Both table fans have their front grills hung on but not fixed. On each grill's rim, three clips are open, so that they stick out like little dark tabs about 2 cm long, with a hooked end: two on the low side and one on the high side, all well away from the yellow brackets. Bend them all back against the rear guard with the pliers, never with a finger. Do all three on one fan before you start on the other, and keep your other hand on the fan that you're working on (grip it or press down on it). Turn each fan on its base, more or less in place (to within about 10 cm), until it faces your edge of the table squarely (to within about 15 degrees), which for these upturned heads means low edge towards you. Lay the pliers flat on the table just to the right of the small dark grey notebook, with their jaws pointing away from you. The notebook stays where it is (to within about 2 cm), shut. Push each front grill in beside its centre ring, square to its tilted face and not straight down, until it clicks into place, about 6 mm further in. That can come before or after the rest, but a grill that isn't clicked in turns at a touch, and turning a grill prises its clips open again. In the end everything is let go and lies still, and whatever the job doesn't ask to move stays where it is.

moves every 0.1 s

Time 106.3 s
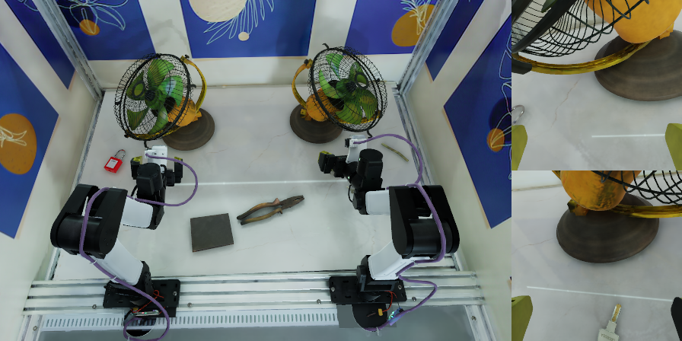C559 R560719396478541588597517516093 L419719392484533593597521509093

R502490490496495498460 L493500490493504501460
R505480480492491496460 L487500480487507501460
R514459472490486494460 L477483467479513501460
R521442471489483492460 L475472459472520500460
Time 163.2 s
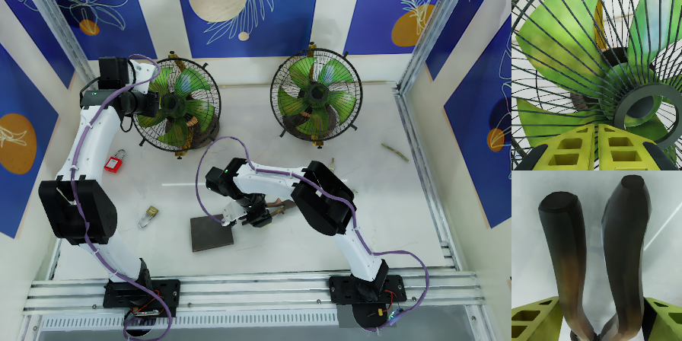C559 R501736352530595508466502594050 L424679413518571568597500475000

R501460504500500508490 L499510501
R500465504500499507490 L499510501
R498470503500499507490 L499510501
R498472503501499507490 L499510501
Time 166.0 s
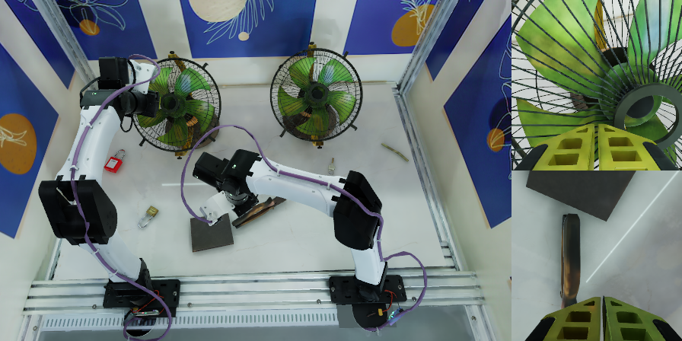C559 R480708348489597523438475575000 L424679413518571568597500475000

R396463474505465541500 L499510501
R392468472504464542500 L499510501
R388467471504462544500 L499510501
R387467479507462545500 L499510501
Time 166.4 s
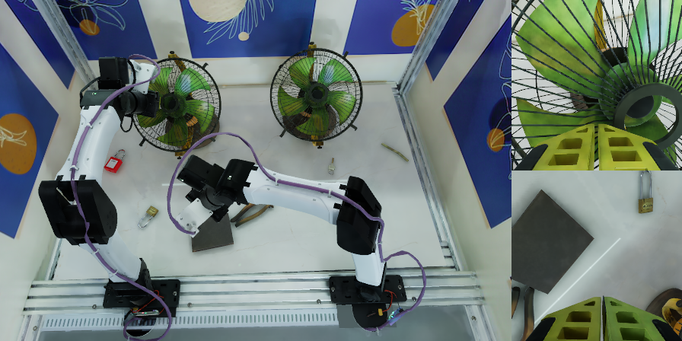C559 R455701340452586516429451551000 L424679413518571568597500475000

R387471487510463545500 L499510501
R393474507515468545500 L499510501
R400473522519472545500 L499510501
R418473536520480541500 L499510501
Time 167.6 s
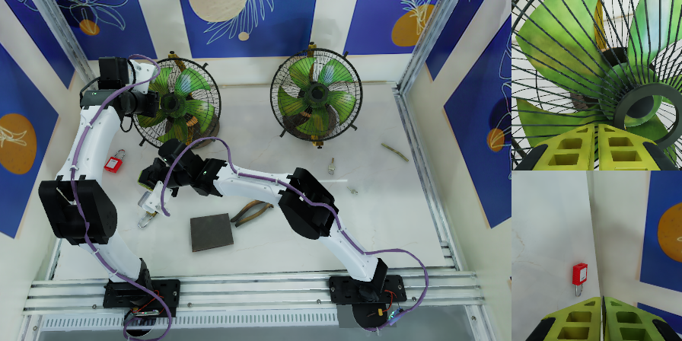C559 R415700360411545511456411508000 L424679413518571568597500475000

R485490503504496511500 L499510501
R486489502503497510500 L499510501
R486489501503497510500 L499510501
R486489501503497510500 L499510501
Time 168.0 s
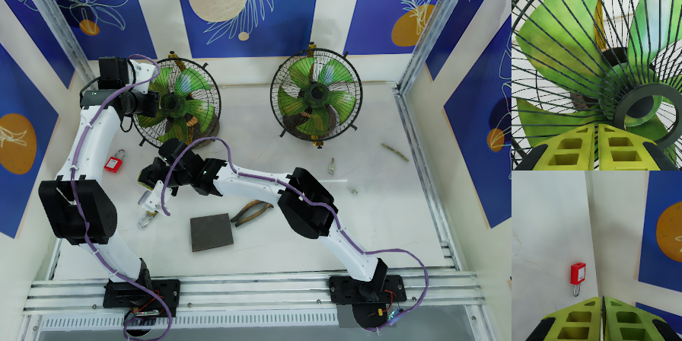C559 R415700360411543511457410508000 L424679413518571568597500475000

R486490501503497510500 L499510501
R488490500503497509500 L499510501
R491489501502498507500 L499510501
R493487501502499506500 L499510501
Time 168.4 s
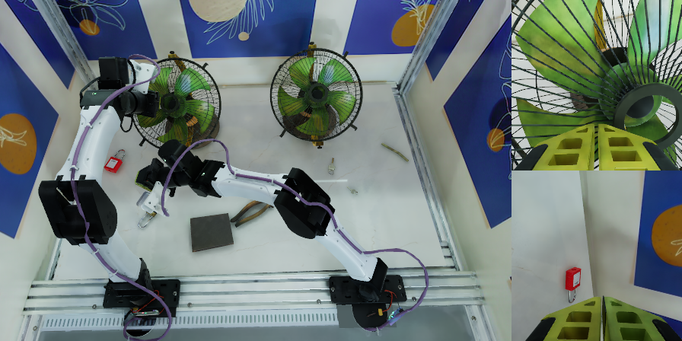C559 R413700360409540509461408506000 L424679413518571568597500475000

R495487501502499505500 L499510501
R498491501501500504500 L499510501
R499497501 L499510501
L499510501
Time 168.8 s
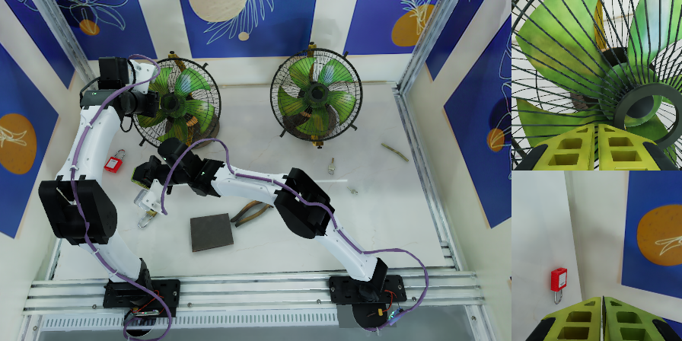C559 R411697360407535510465406503000 L424679413518571568597500475000

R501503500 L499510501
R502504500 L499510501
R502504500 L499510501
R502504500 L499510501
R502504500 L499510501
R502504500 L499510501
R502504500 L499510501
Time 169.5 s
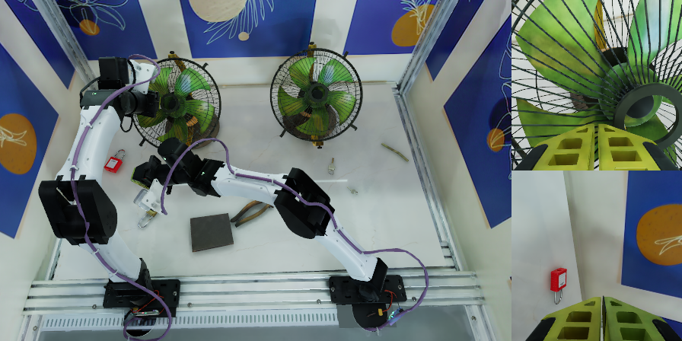C559 R411697360407535510466406504000 L424679413518571568597500475000

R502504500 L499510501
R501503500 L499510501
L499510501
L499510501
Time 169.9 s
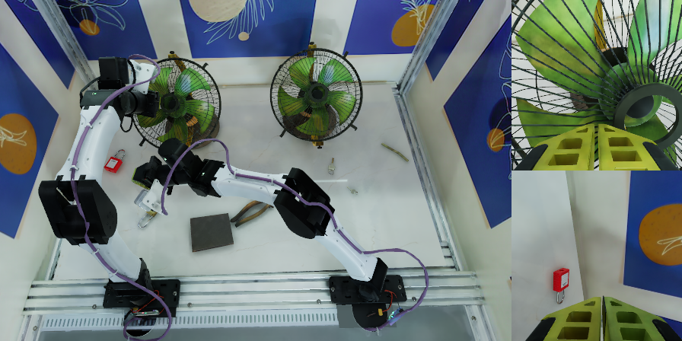C559 R411697360407535509465406505000 L424679413518571568597500475000

L499510501
R510505501498504494540 L499510501
R519509501496508488540 L499510501
R536516502492515479540 L499510501
R550512502490520473533 L499510501
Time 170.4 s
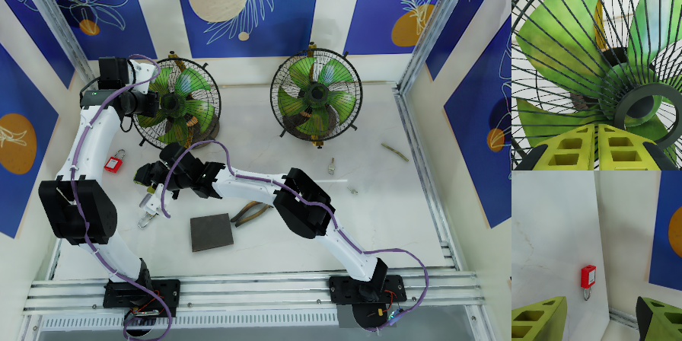C559 R417707360414549512453413514054 L424679413518571568597500475000

R564504501490525470525 L499510501
R574500500491527468510 L499510501
R583506498491529465500 L499510501
R590515494491529462500 L499510501
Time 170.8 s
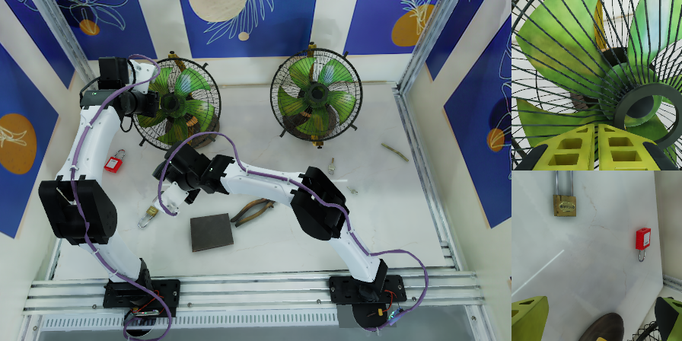C559 R435710362436573524436432536071 L424679413518571568597500475000

R596523490490529459500 L499511501
R601525487490529458500 L499510501
R603521485492529458500 L499510501
R604516485493528458500 L499510501
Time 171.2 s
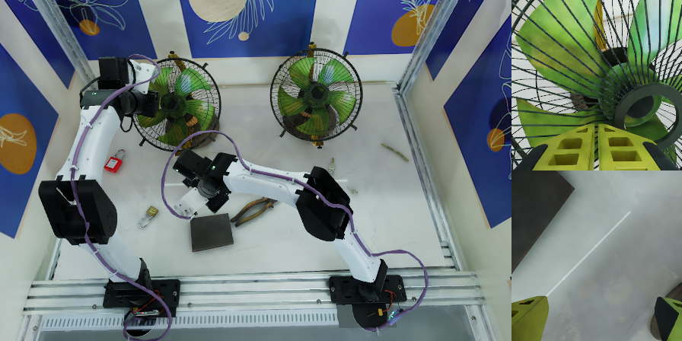C559 R459721360475593527430464561071 L424679413518571568597500475000

R597508486495526461500 L499511501
R590504487496523464500 L499510501
R575500488497518469500 L499510501
R566499491497514473500 L499510501
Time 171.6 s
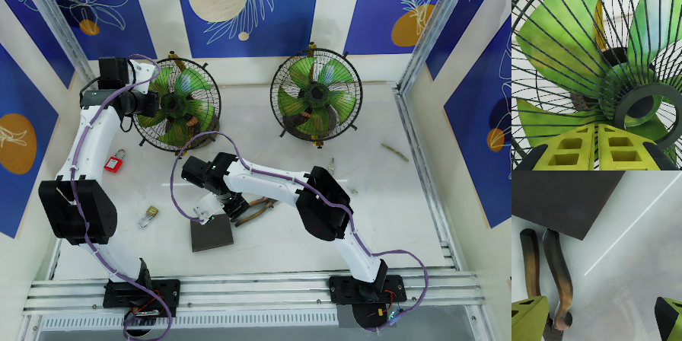C559 R478724356506597524438485577071 L424679413518571568597500475000

R555499492498510477500 L499510501
R547499493498508479500 L499510501
R540499492498505481500 L499510501
R536499493498504483500 L499510501
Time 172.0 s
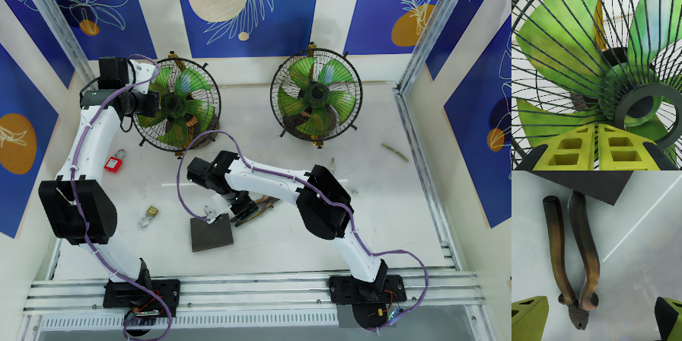C559 R486724356517596521444491582071 L424679413518571568597500475000

R531499494498502485500 L499510501
R527500495498500486500 L499510501
R525500495498499487500 L499510501
R523500495498499488500 L499510501
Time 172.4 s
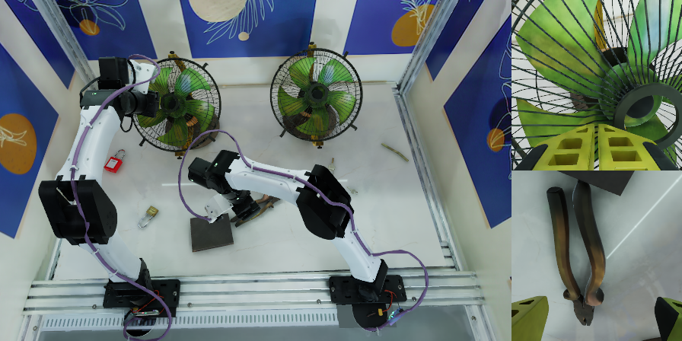C559 R487724356519596521445492584071 L424679413518571568597500475000

R523500495498499488500 L499510501
R523500495498499488500 L499510501
R521500495498499489500 L499510501
R517500495498499491500 L499510501
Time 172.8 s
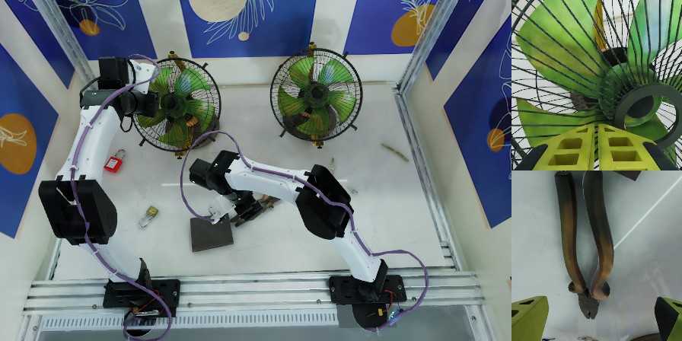C559 R490724355524595521445496583071 L424679413518571568597500475000

R513500495498499493500 L499510501
R508500496498499496500 L499510501
R504500498 L499510501
L499510501
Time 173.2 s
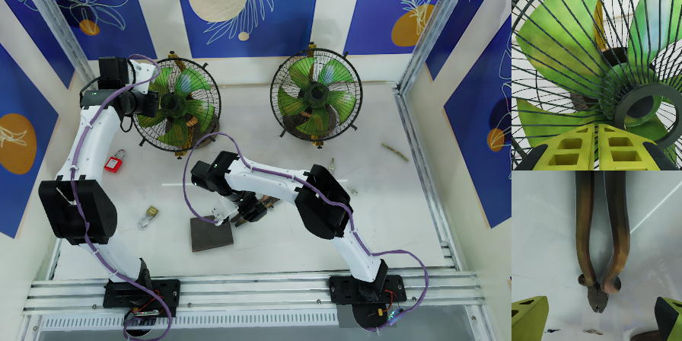C559 R493724354529594520445500583071 L424679413518571568597500475000

L499510501
L499510501
L499510501
L499510501
L499510501
L499510501
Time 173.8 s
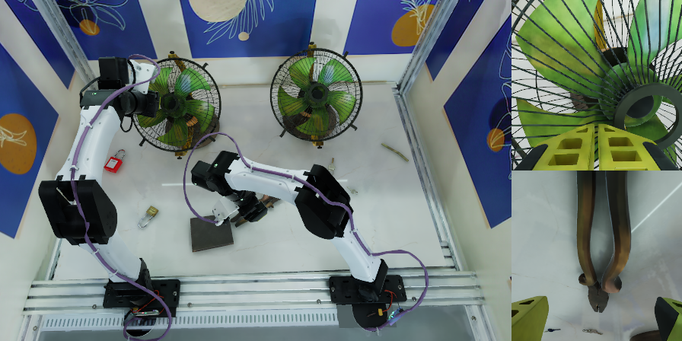C559 R493724354529594520444500583071 L424679413518571568597500475000

L499510501
L499510501
L499510501
R499513501499501502500 L499510501
R499526502499501503500 L499510501
R498532502499501503500 L499510501
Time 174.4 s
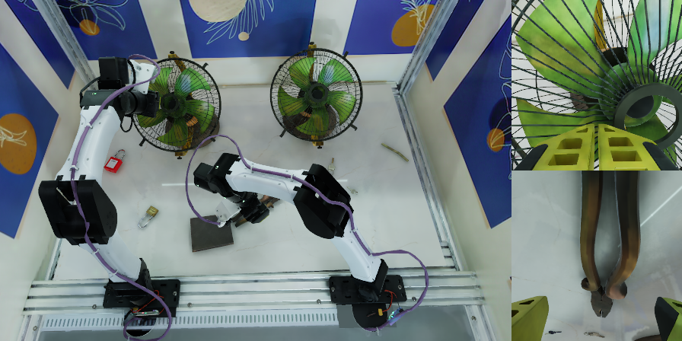C559 R496728354531593518445502583071 L424679413518571568597500475000

R493531503500501504500 L499510501
R488525503502500505500 L499510501
R487521502502500504500 L499510501
R488517501502500504500 L499510501
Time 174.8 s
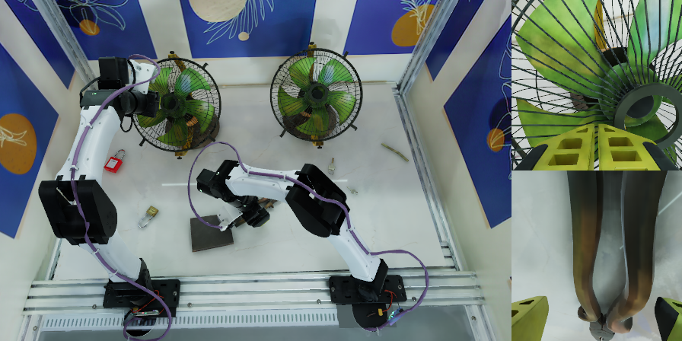C559 R496736355532593518445503584071 L424679413518571568597500475000

R490514501502500503500 L499510501
R492508501502501503500 L499510501
R493505501502501503500 L499510501
R493502501502501503500 L499510501
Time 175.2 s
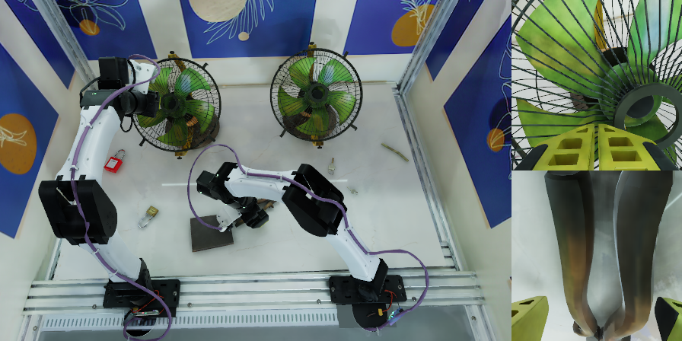C559 R495738355531593518445502584071 L424679413518571568597500475000

R493502500502501503500 L499510501
R494502500502501503500 L499510501
R494502500502501503500 L499510501
R495501500 L499510501
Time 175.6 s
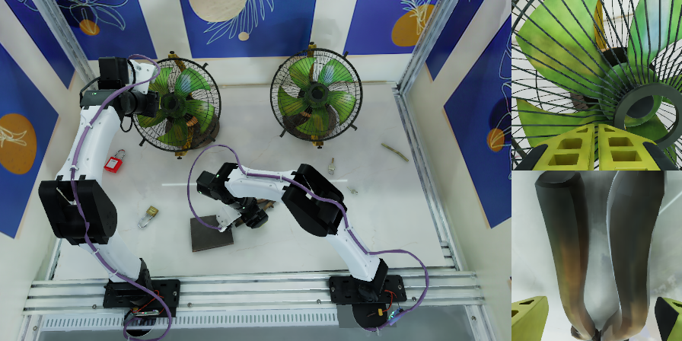C559 R494739355530593519445501584071 L424679413518571568597500475000

R495500499 L499510501
R496499499 L499510501
R498499499 L499510501
L499510501
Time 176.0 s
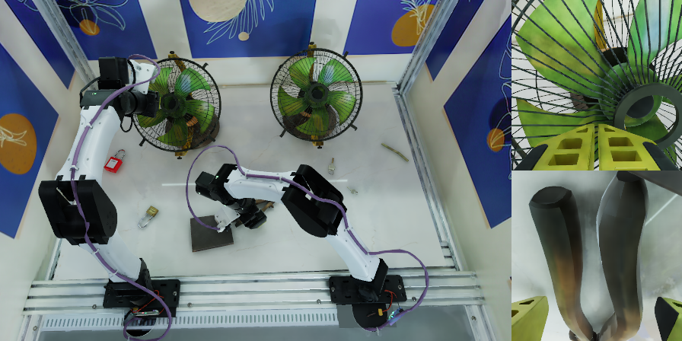C559 R493739355529594519446499584071 L424679413518571568597500475000

L499510501
L499510501
L499510501
L499510501
L499510501
L499510501
L499510501
L499510501
L499510501
R500498500500500500460 L499510501
R500498500500500500460 L499510501
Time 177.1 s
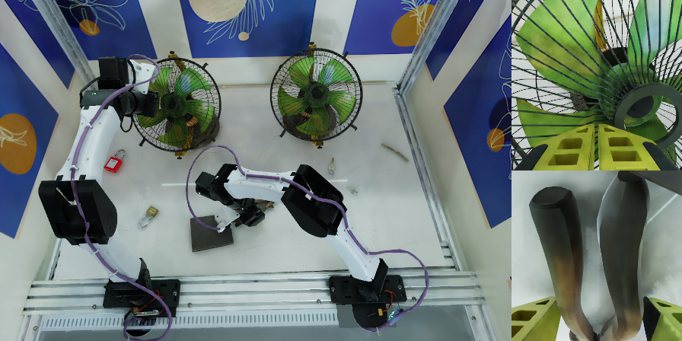C559 R493739355529594519446500584052 L424679413518571568597500475000

R500499500500500500460 L499510501
R500499500500500500460 L499510501
R500498500500500500460 L499510501
R500499500500500500460 L499510501
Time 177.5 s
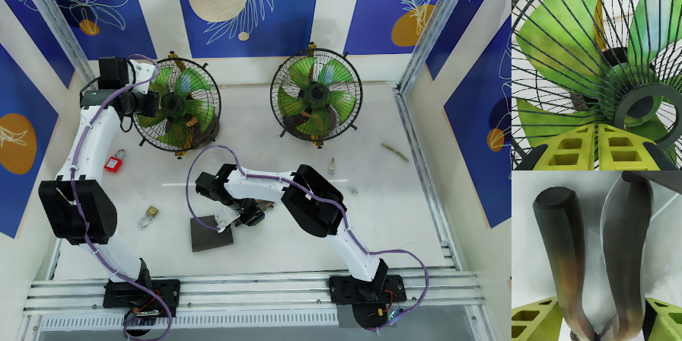C559 R493739355529594519446500584050 L424679413518571568597500475000

R502487499497499502490 L499510501
R504476497495499503490 L499510501
R504469498494499505490 L499510501
R503461498494499507490 L499510501
R503458501496499507490 L499510501
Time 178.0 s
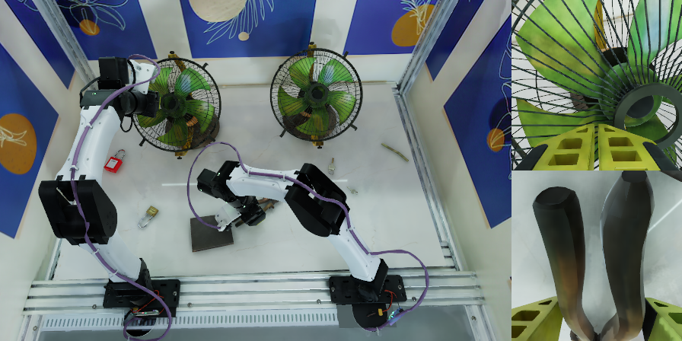C559 R494737354527595514446502584050 L424679413518571568597500475000

R502458503498499506490 L499510501
R500463503499498505490 L499510501
R499467504500498505490 L499510501
R500472503500499505490 L499510501
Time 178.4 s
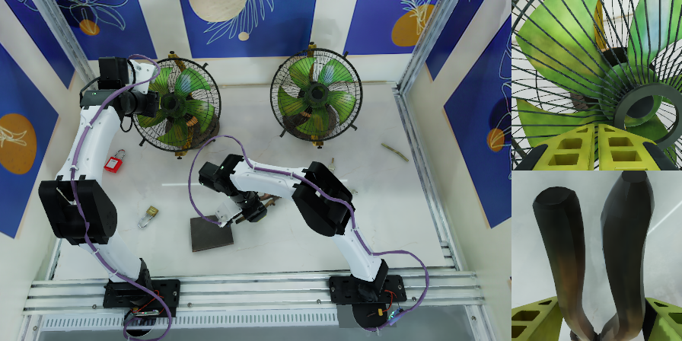C559 R494733354524596513446503584050 L424679413518571568597500475000

R500473503501499504490 L499510501
R499474503501499504490 L499510501
R499475503501499504490 L499510501
R499476503501499504490 L499510501
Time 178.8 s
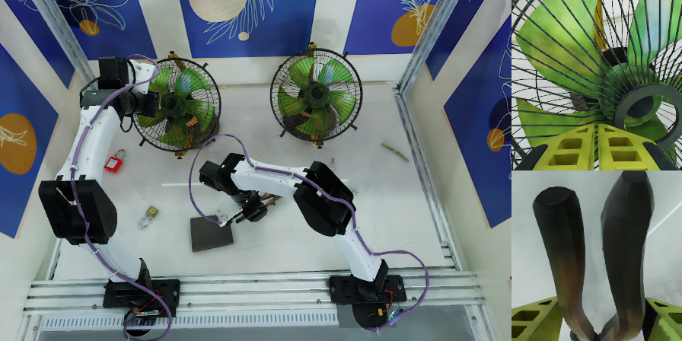C559 R494732354524596512446503584050 L424679413518571568597500475000

R499476503501499504490 L499510501
R499478503502499503490 L499510501
R499485503 L499510501
R500495501 L499510501
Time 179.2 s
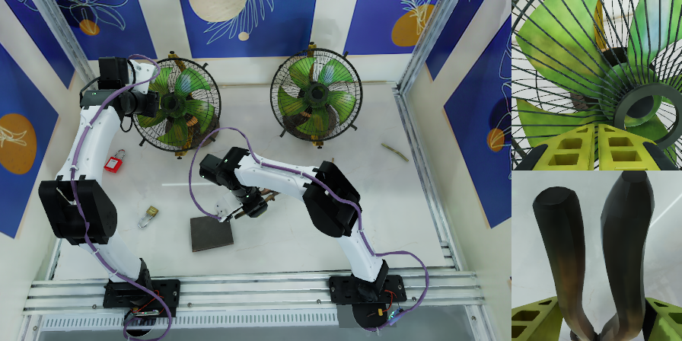C559 R494725355520597514445499584050 L424679413518571568597500475000

R501502500 L499510501
R501504500 L499510501
R500504501 L499510501
R500504501 L499510501
R500504501 L499511501
R500504501 L499510501
R500504501 L499510501
R500504501 L499510501
R500504501 L499510501
R500504501 L499510501
R487495500503494504490 L499510501
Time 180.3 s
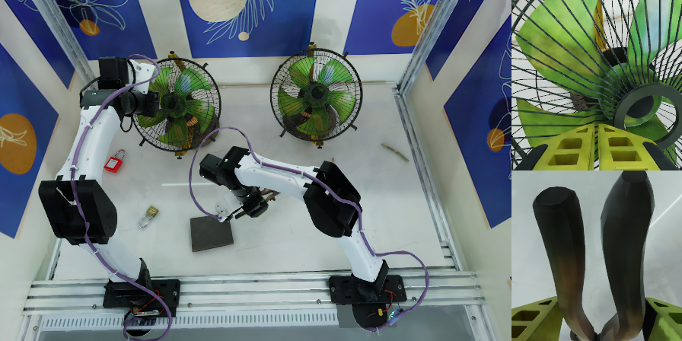C559 R494725355520597514445500583050 L424679413518571568597500475000

R474485499507488509490 L499510501
R454471495511480516490 L499510501
R436455490515474523490 L499510501
R420444483517469530490 L499510501
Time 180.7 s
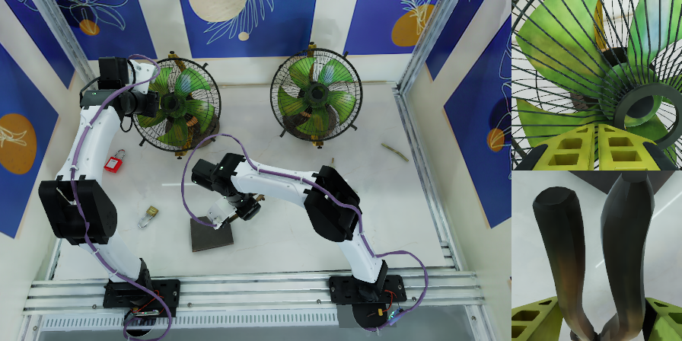C559 R484722351509597521431491572050 L424679413518571568597500475000

R411437481517468536490 L499510501
R405441478515468539490 L499510501
R401448475513467540490 L499510501
R397455471510465541490 L499510501
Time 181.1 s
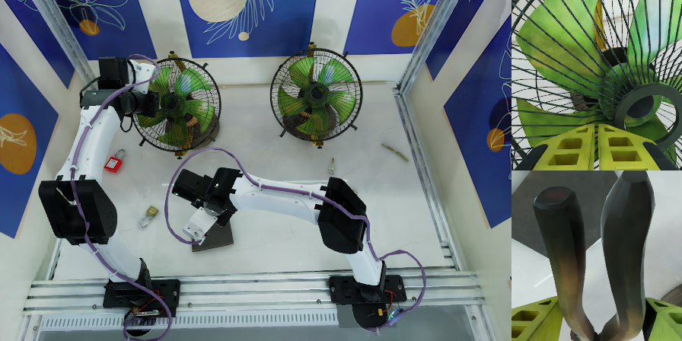C559 R462712344476592529418464545050 L424679413518571568597500475000

R394458467509463542490 L499510501
R394460476509462544490 L499510501
R394463485509462545490 L499510501
R402469510511466543490 L499510501
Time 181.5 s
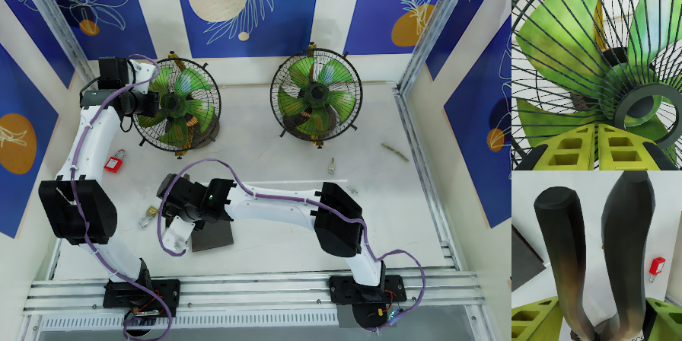C559 R438706337442579520422439515050 L424679413518571568597500475000

R410474528512470541490 L499510501
R426470544511478539490 L499510501
R438457552512484539490 L499510501
R448446542512487536490 L499510501
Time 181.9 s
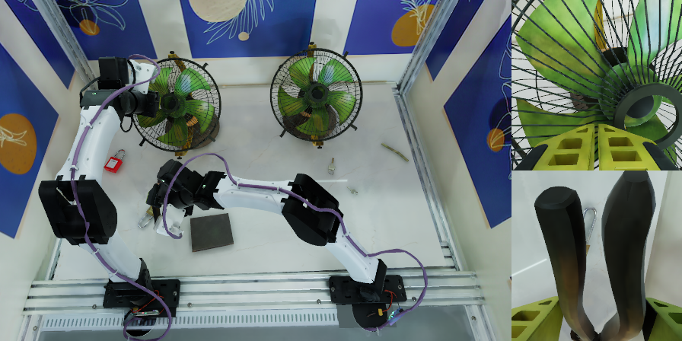C559 R426715352428568513432427503050 L424679413518571568597500475000

R453442530512488534490 L499510501
R458445519511489531490 L499510501
R462451510509489528490 L499510501
R466457506508490524490 L499510501
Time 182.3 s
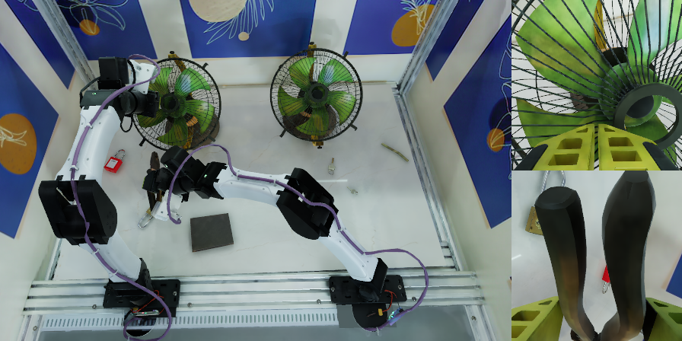C559 R421713359421559513440420497050 L424679413518571568597500475000

R470459507507491522490 L499510501
R472457505507492522490 L499510501
R474454505507493522490 L499510501
R475453503507494521490 L499510501
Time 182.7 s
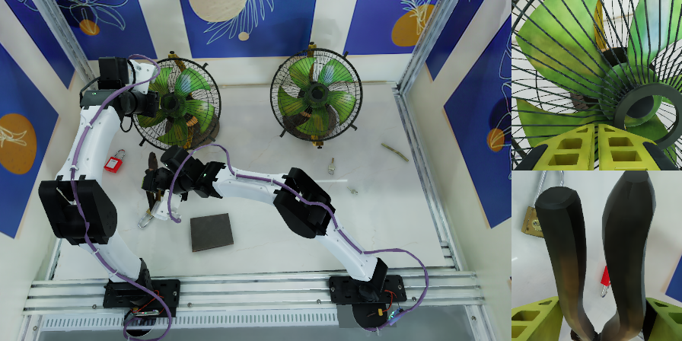C559 R420714360420558512441419496050 L424679413518571568597500475000

R474453501508494521490 L499510501
R474454501507494521490 L499510501
R474454501507494521490 L499510501
R476456501507494520490 L499510501
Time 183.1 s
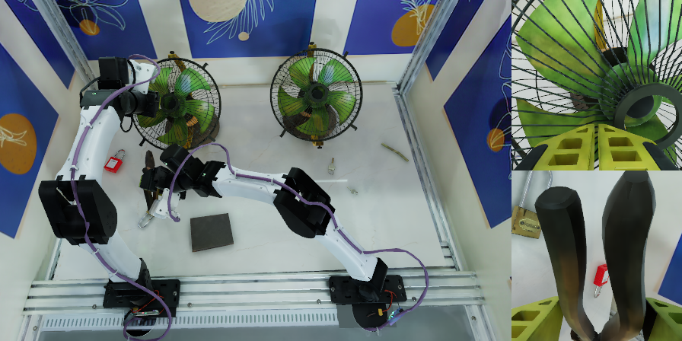C559 R418711360417555510445417495050 L424679413518571568597500475000

R480461501507495517490 L499510501
R484469502506497514490 L499510501
R488476504505499511490 L499510501
R491482505505500509490 L499510501
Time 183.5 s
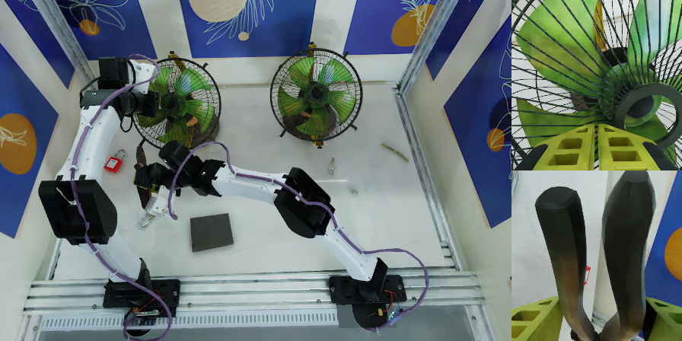C559 R415706360412547509452413491050 L424679413518571568597500475000

R493486504504500507490 L499510501
R495489504503500505490 L499510501
R497493503502501504490 L499510501
R498496502 L499510501
